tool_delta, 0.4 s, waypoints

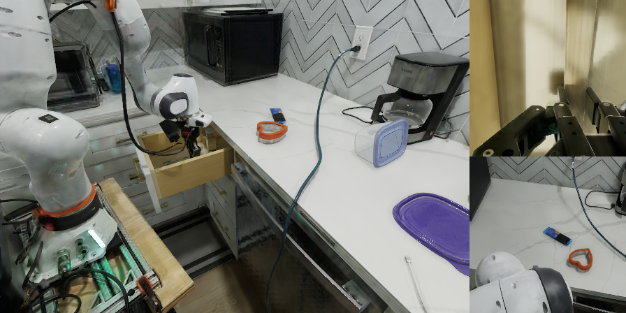R -186 571 809, -2 100 -1, -48 1 88, 23. Camera 418, -1 57 82, 100 2 0

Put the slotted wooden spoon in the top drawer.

R500500516499498501477
